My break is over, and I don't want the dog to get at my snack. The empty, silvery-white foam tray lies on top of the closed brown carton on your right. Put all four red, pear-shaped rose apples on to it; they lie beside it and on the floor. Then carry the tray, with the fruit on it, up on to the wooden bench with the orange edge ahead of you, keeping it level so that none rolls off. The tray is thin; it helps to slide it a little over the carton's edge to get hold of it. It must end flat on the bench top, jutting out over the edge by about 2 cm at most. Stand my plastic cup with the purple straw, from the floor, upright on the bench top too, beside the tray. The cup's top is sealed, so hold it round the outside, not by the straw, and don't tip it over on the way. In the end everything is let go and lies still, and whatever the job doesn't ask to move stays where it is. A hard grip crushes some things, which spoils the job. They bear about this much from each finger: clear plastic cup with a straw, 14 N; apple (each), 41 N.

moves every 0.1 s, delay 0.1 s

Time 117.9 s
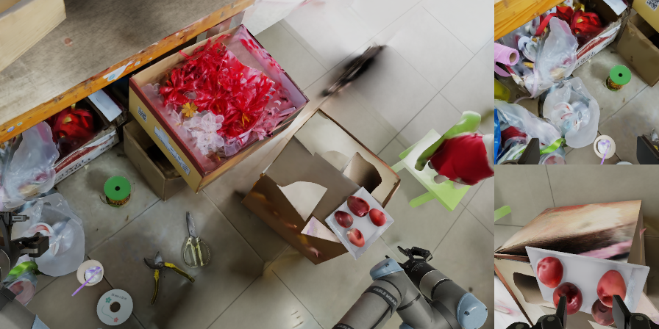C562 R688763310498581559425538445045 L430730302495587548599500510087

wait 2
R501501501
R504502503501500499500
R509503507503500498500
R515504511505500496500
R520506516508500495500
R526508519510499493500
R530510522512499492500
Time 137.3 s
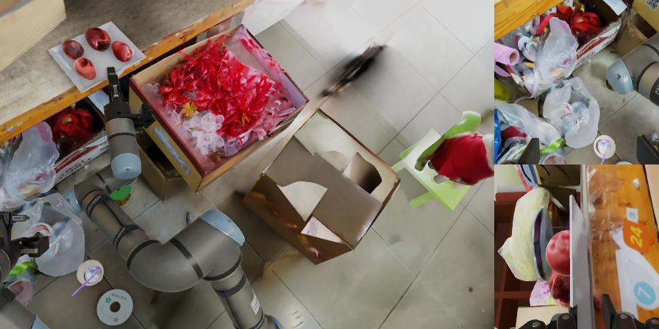C562 R461747432474499597498600500026 L430730302495587548599500510087

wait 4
R503500496
R505500493
R508500488500500499500
R511502485
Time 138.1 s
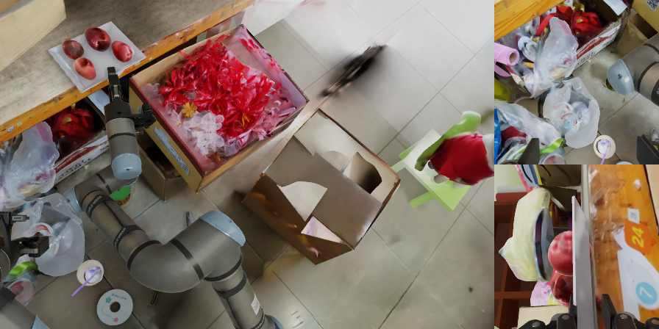C562 R462747431474499597497600500026 L430730302495587548599500510087

R511502484
R512502483499500498500
R512502482
R511502484
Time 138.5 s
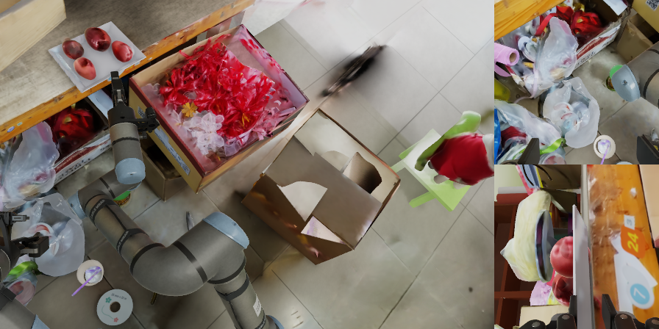C562 R464747428474499597498600500026 L430730302495587548599500510087

R508501487
R506501490
R504501494500500499474
R502501496500500499474
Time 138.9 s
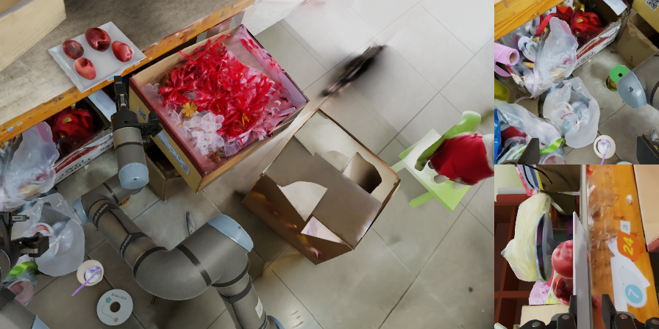C562 R467747425474500597499600500026 L430730302495587548599500510087

R501501498500500499474
hold
R500501499500500500484
hold
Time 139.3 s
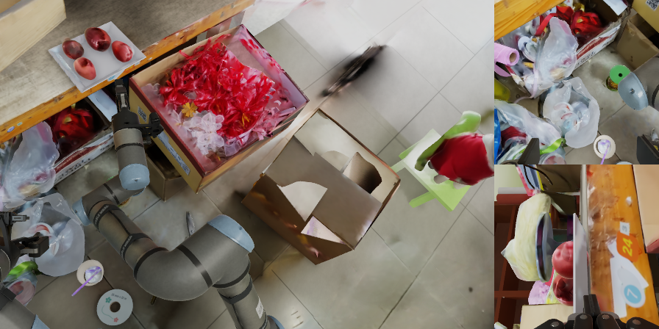C562 R467747424474500597500600500001 L430730302495587548599500510087

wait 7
R501500503
R501500505
R501500509
R501501513
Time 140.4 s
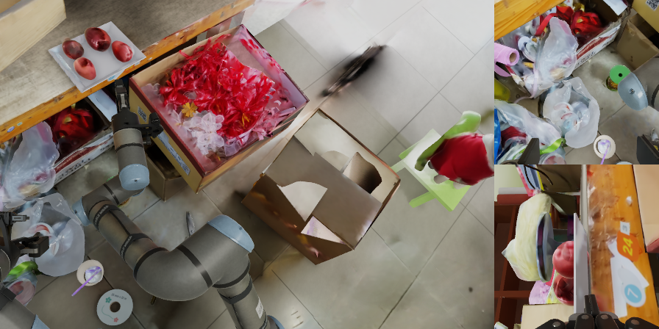C562 R467747424474500597500600500001 L430730302495587548599500510087

R498502514
R495502515
R493502515
R491503515
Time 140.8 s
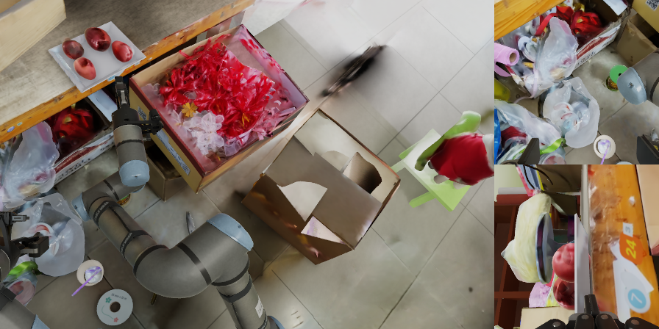C562 R467747427474500597500600500001 L430730302495587548599500510087

R490503515
R489503515
R488502514
R488502514
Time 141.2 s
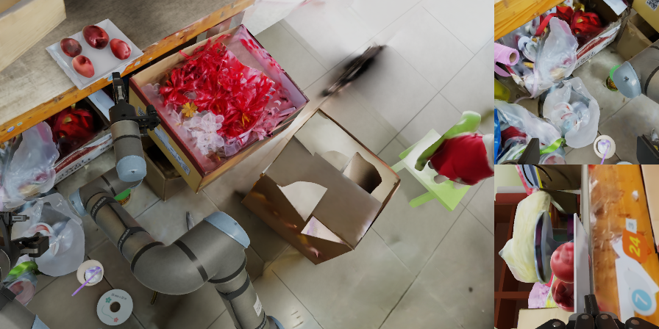C562 R464747431474500597500600500001 L430730302495587548599500510087

R490502511
R492502509
R497499503
R500496499
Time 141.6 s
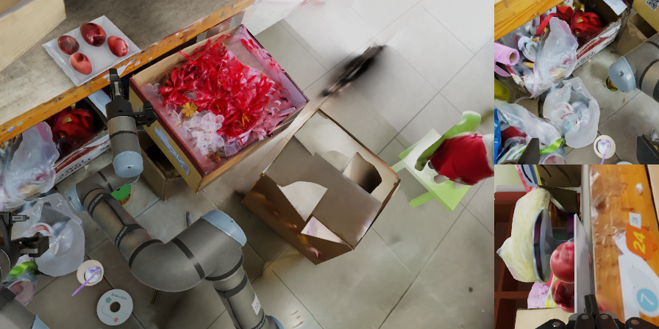C562 R462747433474500597500600500001 L430730302495587548599500510087

R507487489
R512477481
R521467477
R527460475
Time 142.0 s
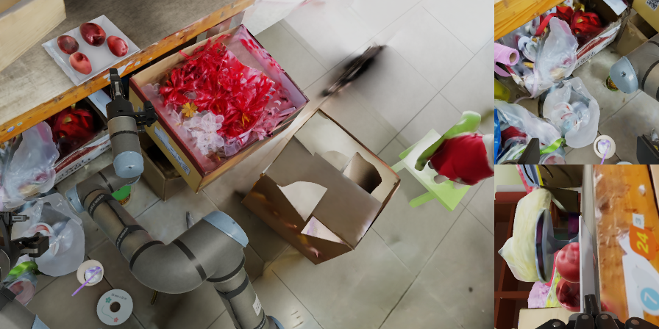C562 R463744431474500597500600500001 L430730302495587548599500510087

R540453485500499500540
R552448496500497500540
R562444506500497500540
R569442512500496500540
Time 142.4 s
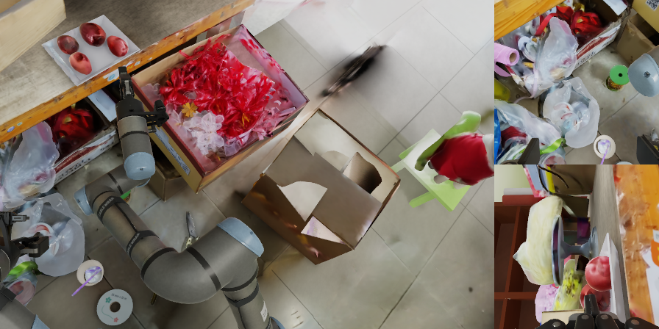C562 R470735428474500597500600500001 L430730302495587548599500510087

R555455511500497500540
R557454512500497499540
R558452513500497500540
R564446515500496500540
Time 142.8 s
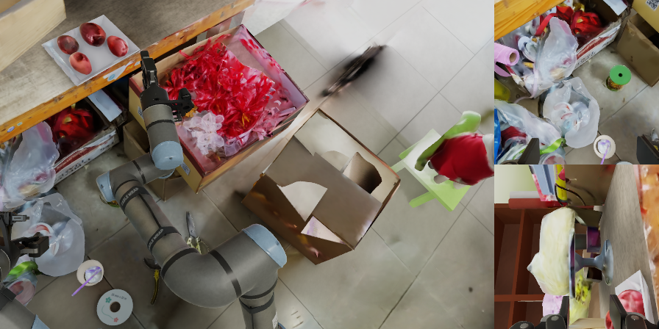C562 R486722431471500596500600500044 L430730302495587548599500510087

R570442517500496500540
R555454513500497500528
R557453513500497500515
R559452514500496500508
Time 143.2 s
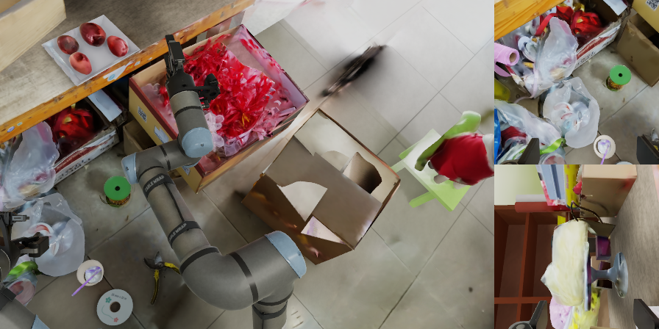C562 R501709436468500595500600499082 L430730302495587548599500510087

R564447515500496500500
R570442517500496500500
R555454513500497500500
R548459511
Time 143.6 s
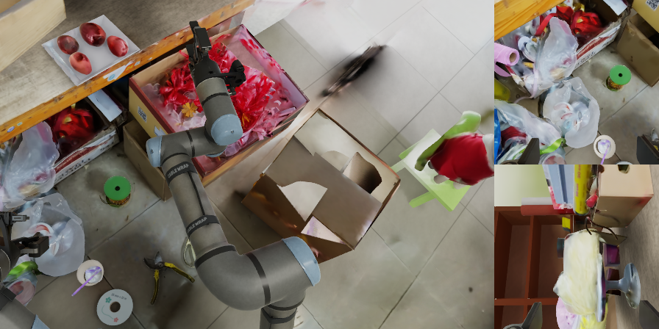C562 R515698440465501594500600499087 L430730302495587548599500510087

R542465509500498500500
R530475507
R521484505
R512493503
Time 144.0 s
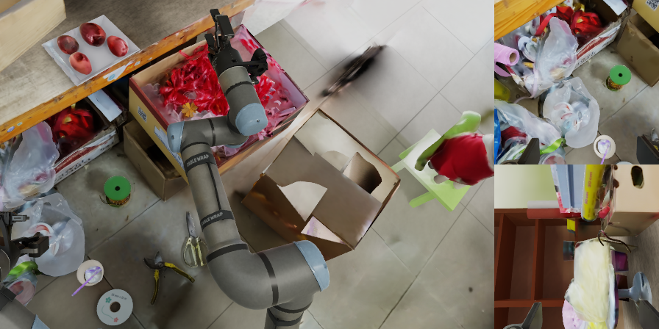C562 R525689443464500593500600500087 L430730302495587548599500510087

R506497502
R503500501
R501501501
hold
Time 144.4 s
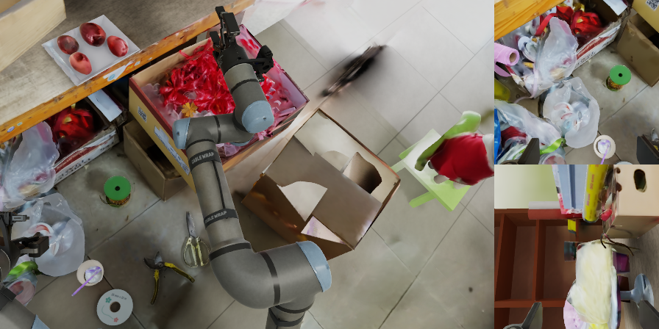C562 R527687443463500593500600500087 L430730302495587548599500510087

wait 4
L500501501
L499506503499499499500
L497512507498497498500
L496522512497496497500
L495532517495494496500
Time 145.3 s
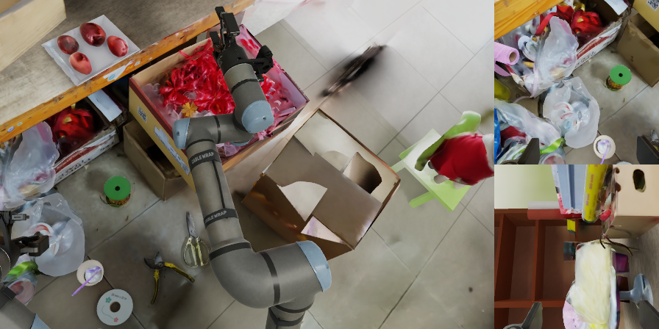C562 R527687444463501593500600499087 L429731303495588548599500511087

L495542521494492496500
L496552526492490495500
L499562529491488495500
L503572532490486495500
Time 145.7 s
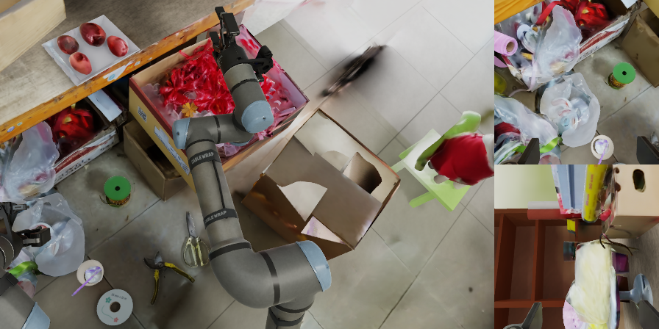C562 R527687444463501593500600499087 L428740308495590543598497517087

L509580534490484496500
L515588534489482497500
L522595532489481498500
L530601528490480499500
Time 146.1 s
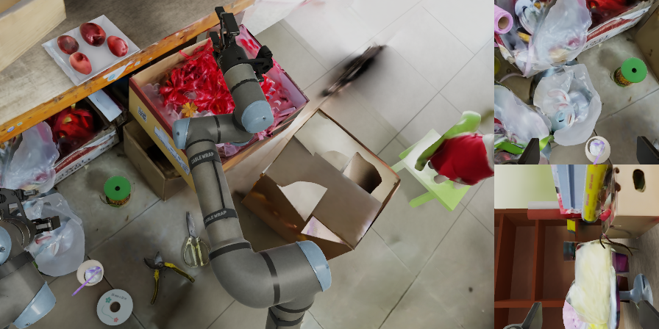C562 R527687444463501593500600499087 L429759316494594535595495530087

L537606523490479501500
L543609517492479502500
L549610509493478504500
L553609500494478506500
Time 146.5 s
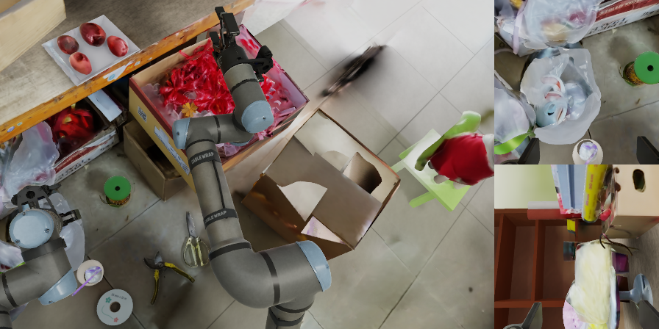C562 R527687444463501593500600499087 L435780322490596526590497544087

L556607491496478507500
L557603482498478508500
L556598473500479509500
L554591465502479510500
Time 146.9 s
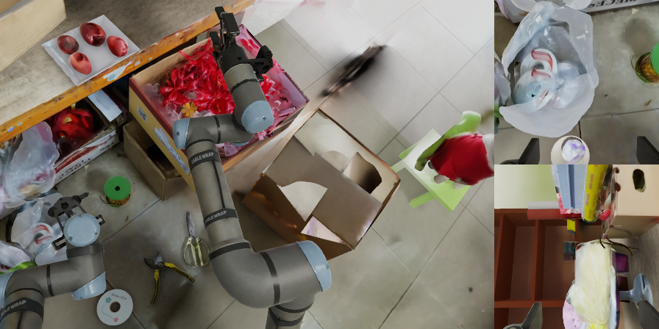C562 R527687444463501593500600499087 L450810322481596518578504562087

L550584458504480510500
L545576452506481510500
L540567448508483510500
L534559446510484510500
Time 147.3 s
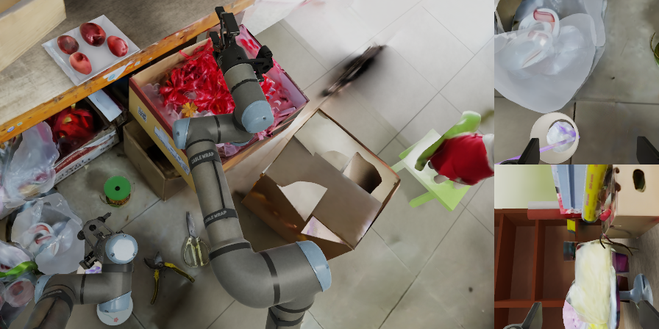C562 R527687443463501593500600499087 L462831314470594516566509574087

L528550446511485509500
L523542448511487509500
L518534451511488507500
L513527455511490506500
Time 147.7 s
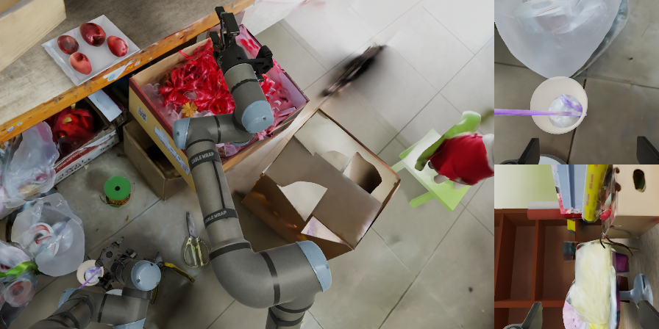C562 R527687443463501593500600499087 L470842303461590519557508582087

L510521460510492505500
L507516467509493504500
L504512473507495504500
L503508481505496503500
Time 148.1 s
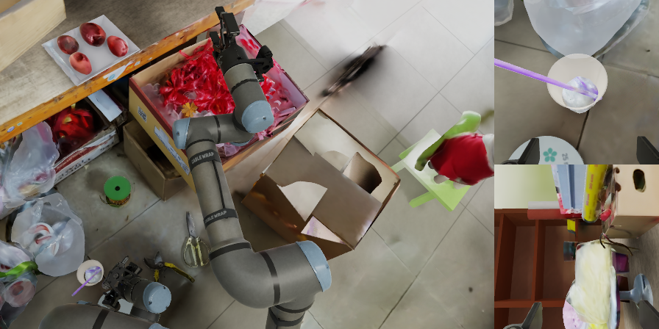C562 R527687443463501593500600499087 L473849293454586523549503587087

L501505488503498502500
L501503493
L500501496
L500501498
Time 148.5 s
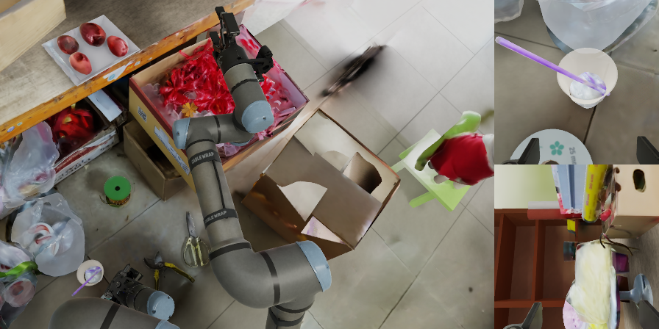C562 R527687443463501593500600499087 L474851288452584525547501588087

hold
hold
hold
hold
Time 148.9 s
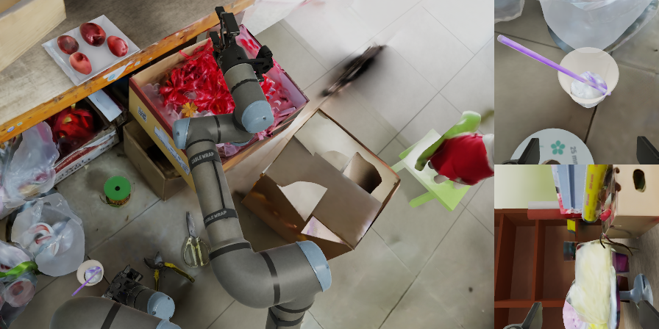C562 R527687443463501593500600499087 L474851288451584525547501588087

hold
L497504502501501501500
L493507505502502502500
L489511507503503504500
L487514509503503504500
L485515509503503505500
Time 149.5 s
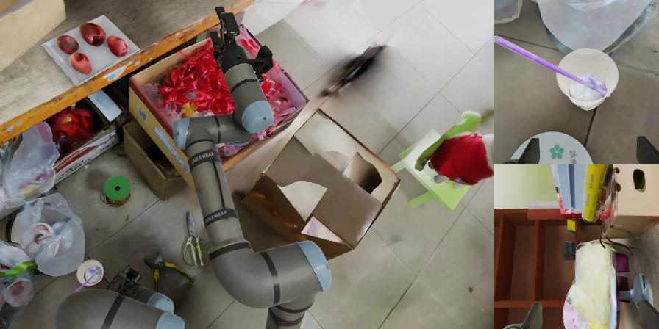C562 R527687443463501593500600499087 L473852289450583527548500588087

L485516510503503505500
L484517510504503505500
L487514509503503505500
L487514509503503505500
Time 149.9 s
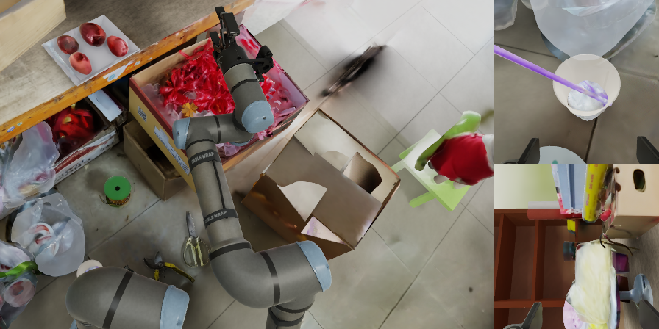C562 R527687443463501593500600499087 L469856291448580530550500586087

L487514509503503505500
L486515510503503505500
L485516510503503504500
L484517510503503504500
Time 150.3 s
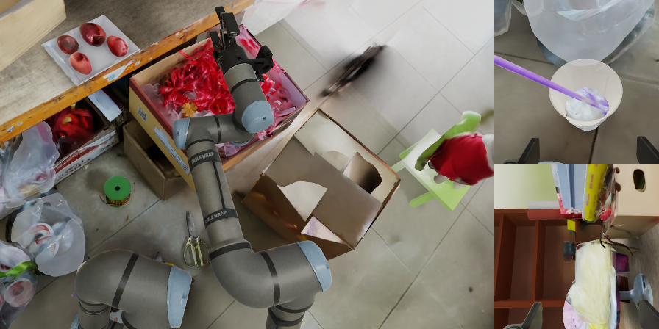C562 R527687443463501593500600499087 L466860293445577533553500585087

L484517510503503504500
L486514509503503504500
L487514509503503504500
L487515510502502504500
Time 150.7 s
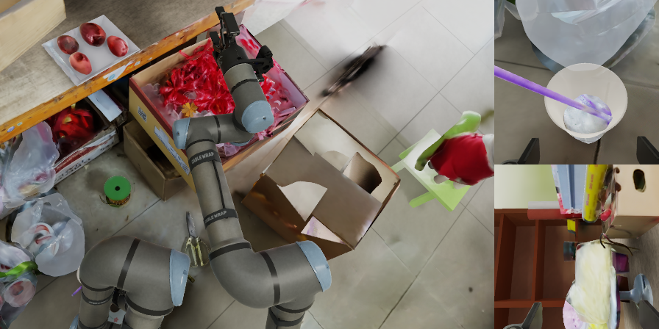C562 R527687443463501593500600499087 L463864295444574537555500584087

L486516510502502503500
L485516511502502503500
L487514509502502502500
L487515509
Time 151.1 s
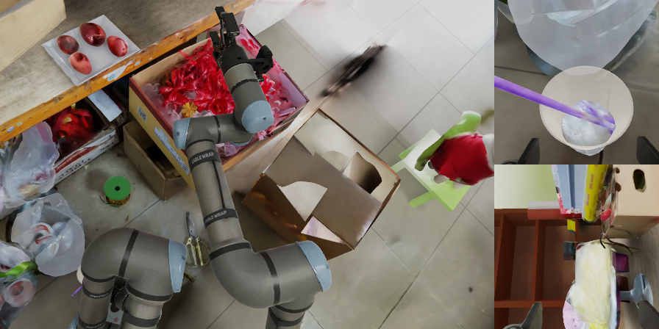C562 R527687443463501593500600499087 L459867297442572539556501583087

L487515510
L487516510
L490513508
L489513509
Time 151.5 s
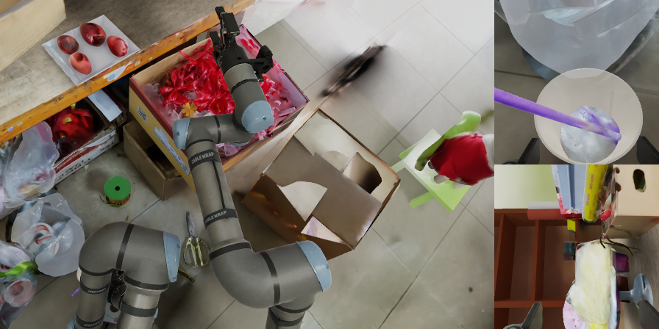C562 R527687443463501593500600499087 L457870298442571540557500582087

L489514509
L490512508
L492511507
L494507505
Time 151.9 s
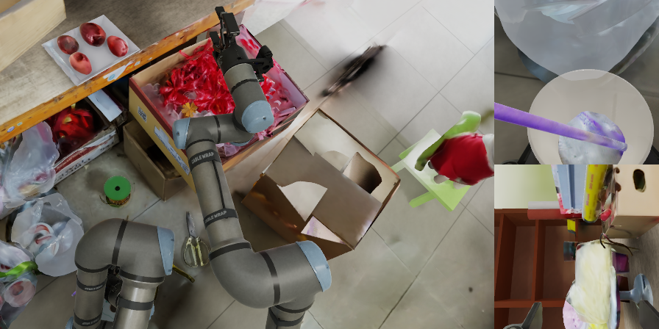C562 R527687443463501593500600499087 L454873300442571540557500582087

L497505503
L498502502
L499501501
L499501501500500500494
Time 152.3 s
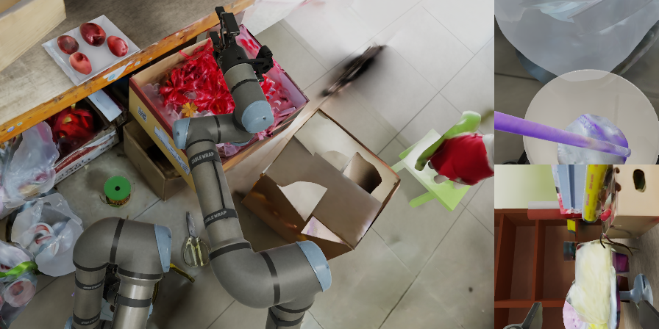C562 R527687443463501593500600499087 L453875301442571540557500582087

L500501501500500500494
L500501501500500500494
hold
hold
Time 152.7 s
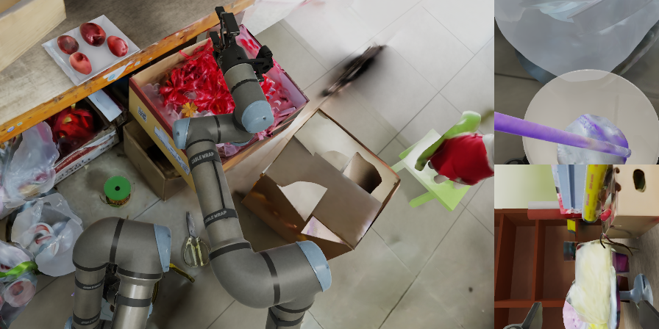C562 R527687443463501593500600499087 L453875301442571540557500582082

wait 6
L500498500
L500497500
L500493500
L500489500
L500482500
L501476500
L503462501
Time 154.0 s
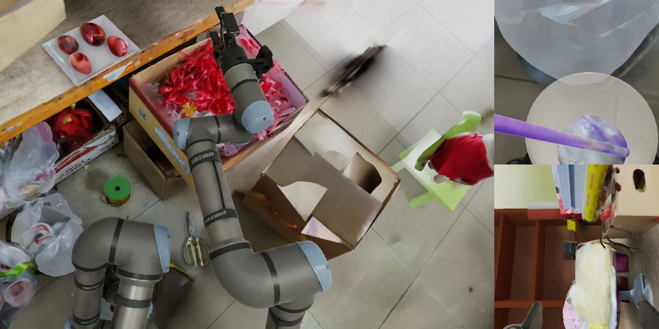C562 R527687443463501593500600499087 L453873301442571540557501582081

L505450501
L507434503
L509422505
L510413508
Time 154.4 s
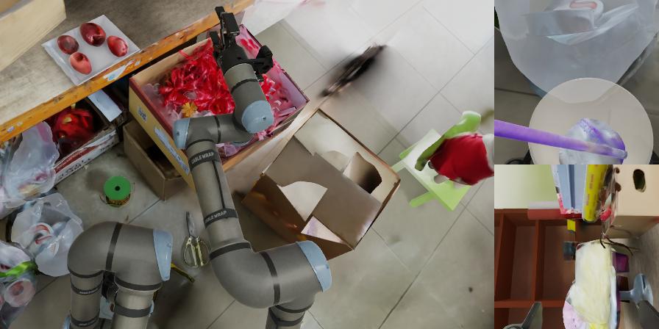C562 R527687443463501593500600499087 L454862302442571540557501582081

L508431506
L507428508
L507425510
L508417513
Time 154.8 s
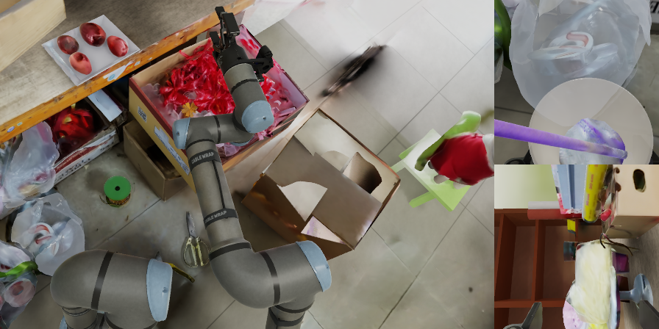C562 R527687443463501593500600499087 L455846304442571540557501582081

L507411518
L505430515
L504429518
L501430526
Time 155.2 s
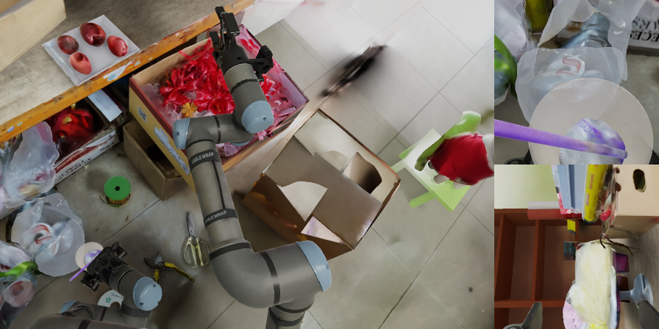C562 R527687443463501593500600499087 L457826308442571540557501582081

L498427535501500501500
L494425547
L494442539
L491443545
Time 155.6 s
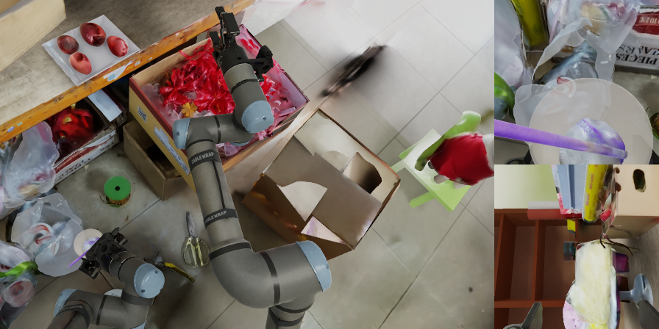C562 R527687443463501593500600499087 L457809316442571540557501582081

L490442550501499501500
L488438558
L486433564
L489447550
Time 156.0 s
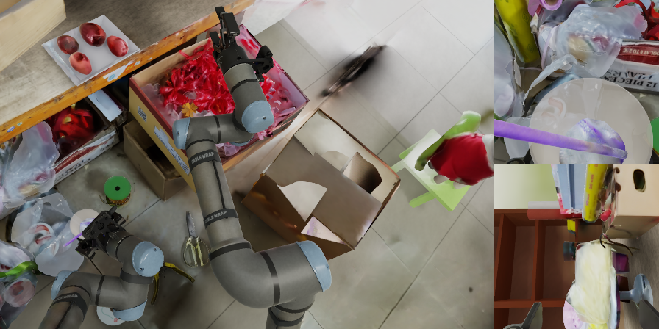C562 R527687443463501593500600499087 L454796327441570540557501582081

L488446551501500501500
L488444553
L487439559
L486435564501500501500
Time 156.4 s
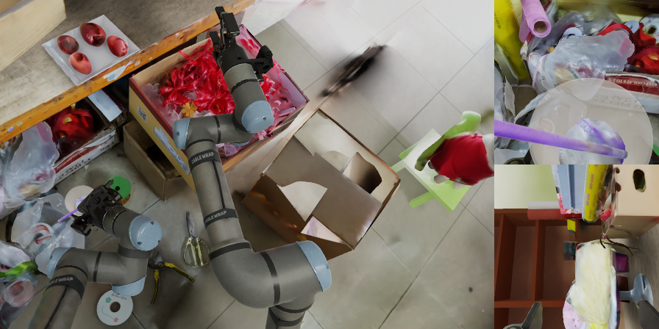C562 R527687443463501593500600499087 L450782340440569540557501582081

L489449550
L488448551
L488446553501500501500
L487440559
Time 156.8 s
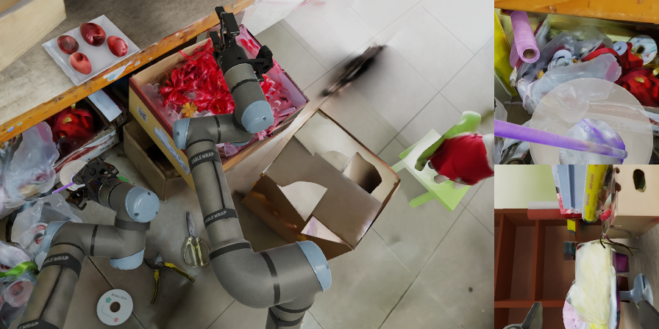C562 R527687443463501593500600499087 L447769354440569541557501582081

L486435564501500502500
L489449550
L488448551
L484448552
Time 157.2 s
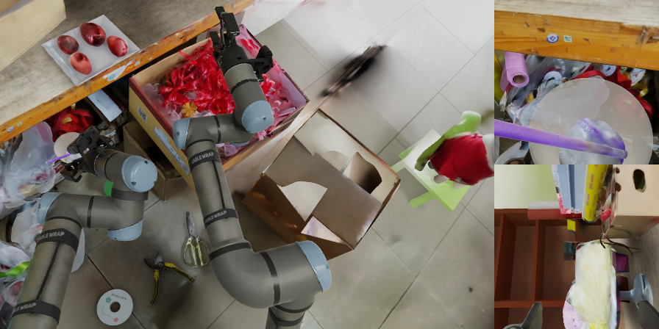C562 R527687443463501593500600499087 L444756366439568541557501582081

L479444557
L470442561
L463442563501500500500
L469456548
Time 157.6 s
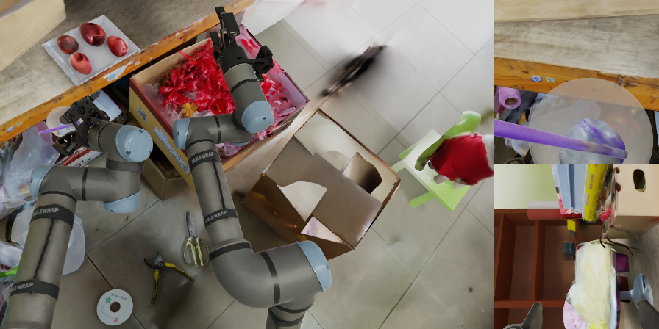C562 R527687443463501593500600499087 L438742380439567541557501582081

L464457548
L460458548
L455454553
L450451557
